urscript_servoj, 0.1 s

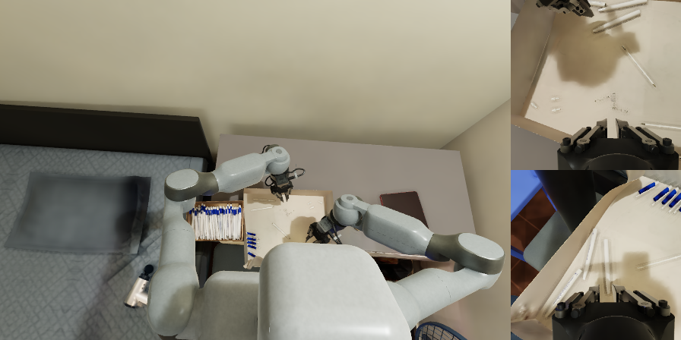R joints 0 23 -70 114 2 -9 -61, 227 -177 67, -27 26 -93, 81 59 -6, 21. L joints -5 -79 65 -67 6 -19 69, 406 -79 65, -29 -22 -93, -31 94 -13, 15. Camera 68 44 1289, 36 1 -93, 4 -100 1
servoj([-0.0039, 0.4009, -1.2303, 1.9894, 0.0367, -0.1545, -1.0562]) # right
rq_move(196) # right
servoj([-0.0919, -1.3716, 1.1420, -1.1753, 0.1116, -0.3380, 1.1981]) # left
rq_move(213) # left

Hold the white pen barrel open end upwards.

servoj([-0.0421, 0.4364, -1.2478, 1.9967, 0.0155, -0.1893, -0.9942]) # right
rq_move(198) # right
servoj([-0.0699, -1.4086, 1.1650, -1.1454, 0.1225, -0.3143, 1.2032]) # left
rq_move(214) # left
